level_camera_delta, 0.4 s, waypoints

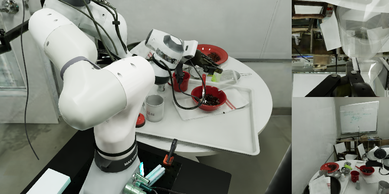R 313 599 956, 89 45 4, -4 0 100, 25. Camera 812, 0 62 79, 100 0 0

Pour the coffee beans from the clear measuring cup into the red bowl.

R485480469502503544475
